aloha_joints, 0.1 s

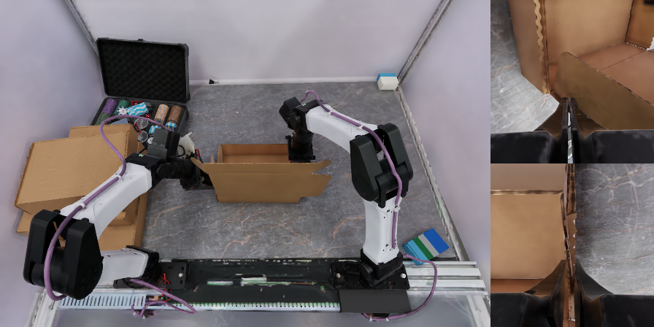R joints 26 120 91 -61 1 27, 319 -131 43, 0 -1 -100, -1 -100 1, 8. L joints -16 76 45 -28 30 -31, 241 133 110, 29 -60 -74, 3 -77 63, 0. Camera -110 12 852, 49 3 -87, 1 -100 -3
[-0.275, 1.323, 0.779, -0.489, 0.517, -0.545, 0.00, 0.452, 2.098, 1.582, -1.058, 0.015, 0.474, 0.09]

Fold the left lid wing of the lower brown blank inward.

[-0.286, 1.365, 0.799, -0.456, 0.523, -0.561, 0.00, 0.452, 2.098, 1.583, -1.058, 0.015, 0.474, 0.00]
